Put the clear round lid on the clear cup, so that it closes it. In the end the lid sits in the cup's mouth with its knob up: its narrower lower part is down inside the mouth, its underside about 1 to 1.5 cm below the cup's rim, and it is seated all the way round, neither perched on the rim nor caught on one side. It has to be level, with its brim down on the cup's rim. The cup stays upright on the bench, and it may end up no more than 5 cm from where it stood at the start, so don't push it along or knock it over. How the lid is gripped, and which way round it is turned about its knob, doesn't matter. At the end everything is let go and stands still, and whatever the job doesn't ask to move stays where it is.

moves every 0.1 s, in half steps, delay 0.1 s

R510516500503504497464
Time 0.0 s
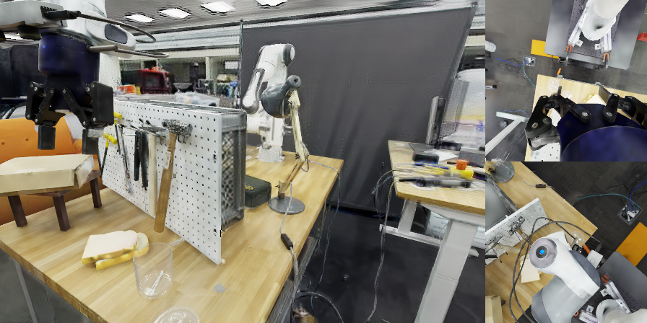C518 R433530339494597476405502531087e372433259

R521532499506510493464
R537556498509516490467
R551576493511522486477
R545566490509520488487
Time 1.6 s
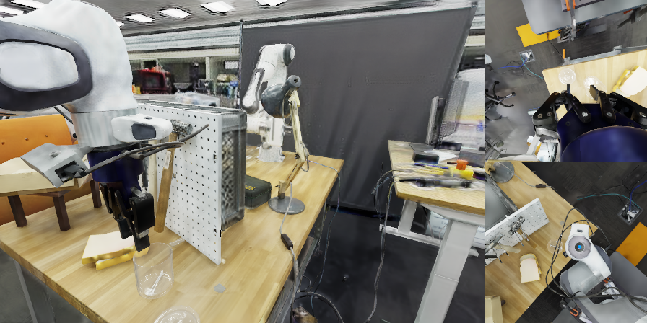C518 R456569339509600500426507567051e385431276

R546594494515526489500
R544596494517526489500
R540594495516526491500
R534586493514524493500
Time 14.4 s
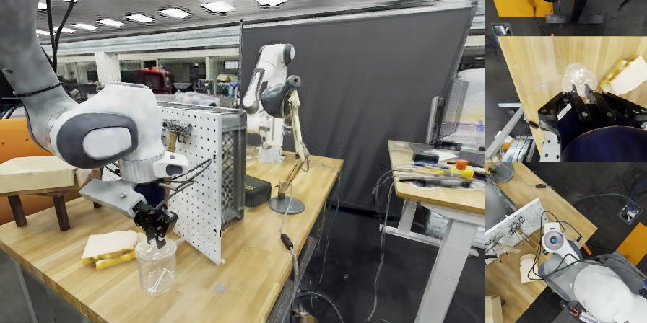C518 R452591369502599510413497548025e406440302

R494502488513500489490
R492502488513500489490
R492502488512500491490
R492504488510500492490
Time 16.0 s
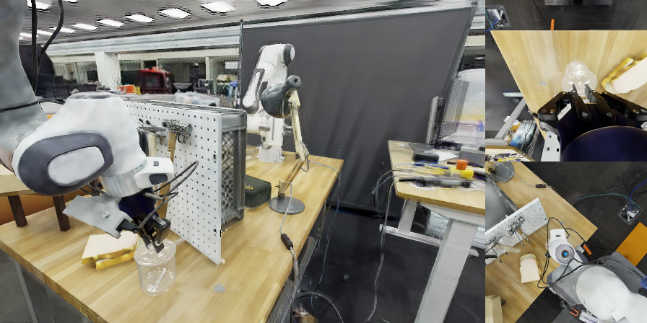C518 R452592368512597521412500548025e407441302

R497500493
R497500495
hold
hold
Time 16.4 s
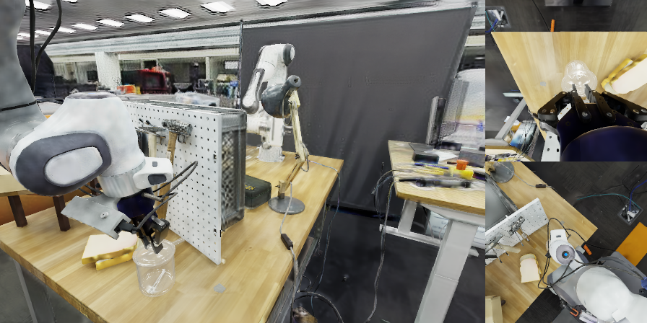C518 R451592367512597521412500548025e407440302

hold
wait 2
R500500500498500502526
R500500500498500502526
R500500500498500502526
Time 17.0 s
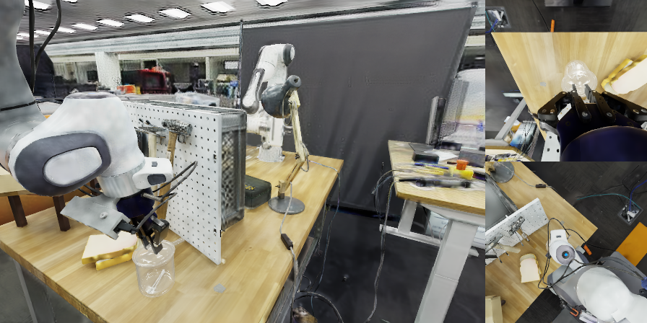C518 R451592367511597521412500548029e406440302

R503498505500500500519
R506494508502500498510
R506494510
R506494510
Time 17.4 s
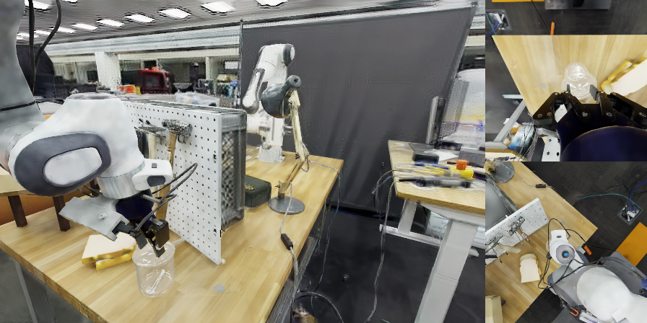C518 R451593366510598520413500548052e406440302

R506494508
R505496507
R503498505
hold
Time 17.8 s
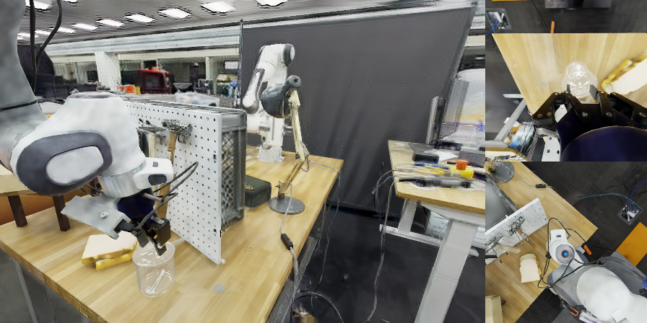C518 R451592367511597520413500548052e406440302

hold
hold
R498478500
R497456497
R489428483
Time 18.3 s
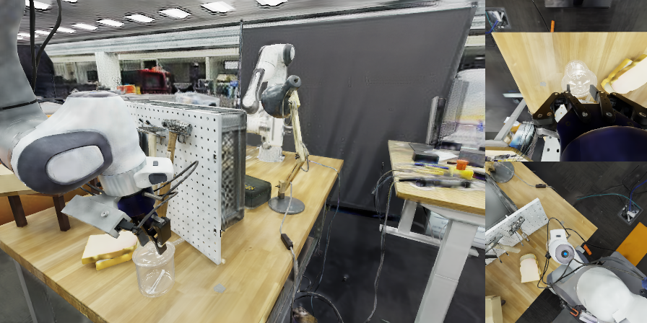C518 R451591368511597521412500548052e405440301

R483408465
R476408452
R473416447494496499500
R476444453494496499500
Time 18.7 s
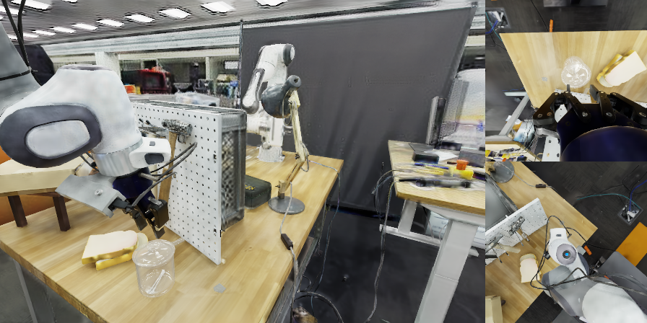C518 R450580367511597522413498550052e397435294

R481470465
R487490475
R492500482
R492504488
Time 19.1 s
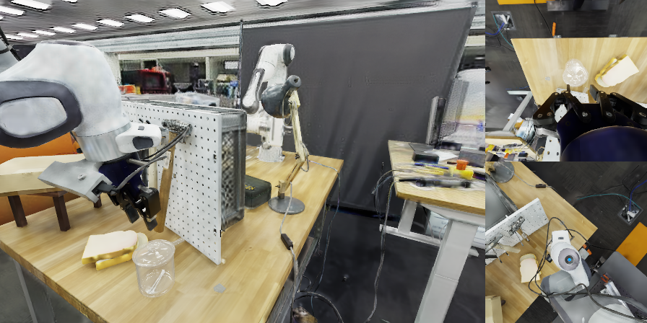C518 R449574364513597521413501549052e387433290

R494504490
R495502493
R497500495
hold
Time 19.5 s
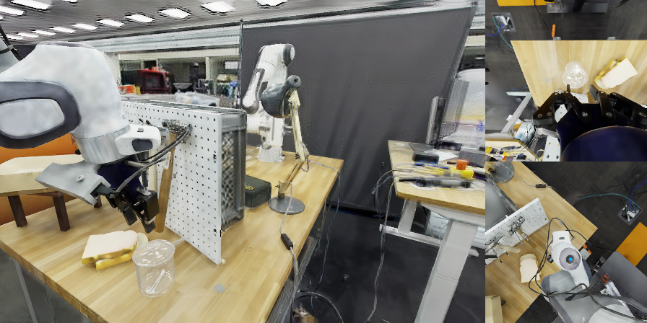C518 R448575362511597520412500548052e387433290

hold
hold
hold
hold
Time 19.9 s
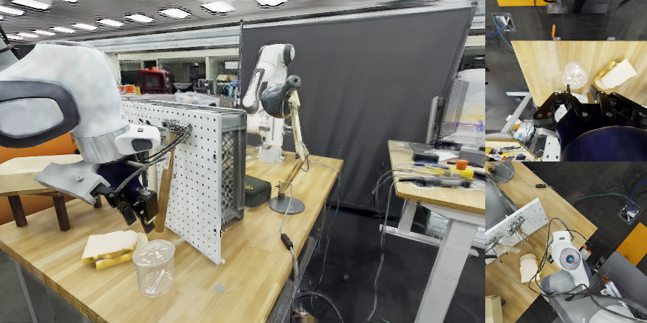C518 R448575362511597520412500548052e386433289

hold
hold
hold
hold
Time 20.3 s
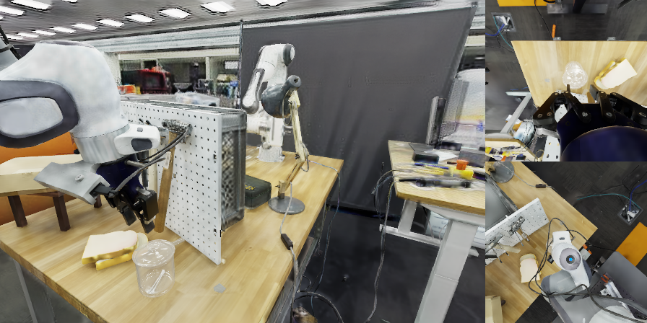C518 R448575362511597520412500548052e386432289

hold
hold
hold
hold
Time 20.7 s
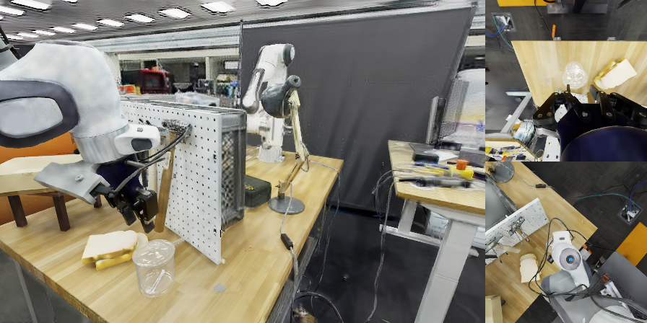C518 R448575362511597520412500548052e386432289

hold
hold
hold
hold
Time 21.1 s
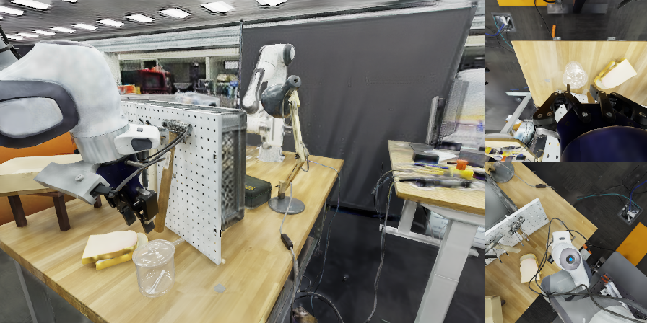C518 R448575362511597520412500548052e386432289

done
